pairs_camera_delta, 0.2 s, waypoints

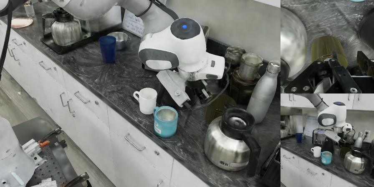R 205 10 885, 29 49 82, -44 -69 57, 40. Camera 925, 0 -76 -65

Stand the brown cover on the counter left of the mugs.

position x=+27 y=-16 z=+22 rotation rx=-4.5 ry=+2.3 rz=-0.4 grip=-1
